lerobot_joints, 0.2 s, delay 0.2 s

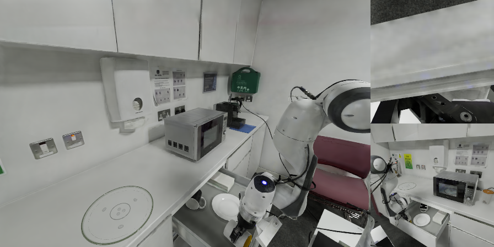R joints 28 22 -12 -149 -74 181 91, 371 173 -155, 18 -2 -98, 1 100 -2, 87. Camera 144 662 548, 74 -59 -32, -62 -78 0
{"j1.pos": 27.7, "j2.pos": 21.7, "j3.pos": -11.7, "j4.pos": -149.2, "j5.pos": -73.8, "j6.pos": 181.2, "j7.pos": 91.3, "grip.pos": 100}

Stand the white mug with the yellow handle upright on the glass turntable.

{"j1.pos": 29.2, "j2.pos": 24.2, "j3.pos": -13.1, "j4.pos": -147.6, "j5.pos": -75.2, "j6.pos": 183.3, "j7.pos": 93.7, "grip.pos": 100}
